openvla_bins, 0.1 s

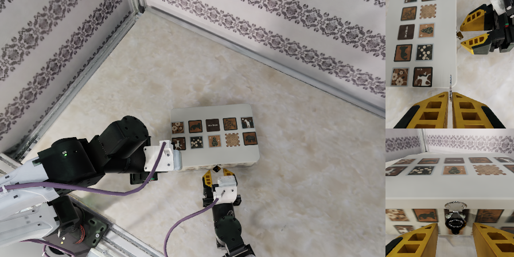R 69 127 697, -10 -83 54, 100 -9 3, 35. L -66 82 611, 61 14 78, 8 97 -23, 1. Camera 752, 1 -34 -94

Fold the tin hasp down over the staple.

128 128 125 122 129 128 95 137 121 131 133 125 128 0
